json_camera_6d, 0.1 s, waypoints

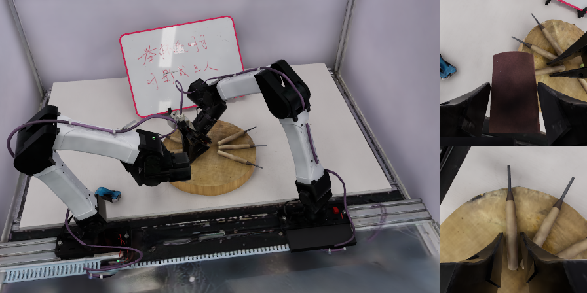R -100 30 1379, -61 79 10, -60 -54 59, 26. L -190 49 1258, -24 -25 94, 85 -53 7, 66. Camera 1041, 0 -72 -69
{"right": {"position": [-0.100, 0.030, 1.379], "rotation": [-0.514, -0.302, -0.803, -0.603, -0.539, 0.589], "gripper": 0.026}, "left": {"position": [-0.190, 0.049, 1.258], "rotation": [-0.475, -0.811, -0.342, 0.847, -0.527, 0.075], "gripper": 0.066}}

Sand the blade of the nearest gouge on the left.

{"right": {"position": [-0.095, 0.039, 1.385], "rotation": [-0.520, -0.294, -0.802, -0.606, -0.535, 0.588], "gripper": 0.018}, "left": {"position": [-0.191, 0.049, 1.258], "rotation": [-0.475, -0.811, -0.343, 0.847, -0.526, 0.072], "gripper": 0.046}}
